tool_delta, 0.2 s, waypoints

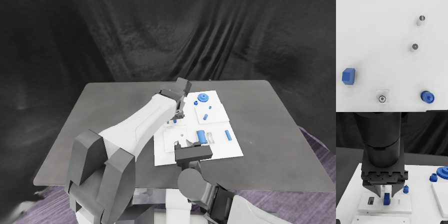R 41 462 151, -13 21 97, 99 0 13, 32. L 12 513 295, -2 87 49, 99 -4 11, 25. Camera 547, -3 84 54, 100 4 0

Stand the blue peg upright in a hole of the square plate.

R501503501501498499499 L510502485499503499500
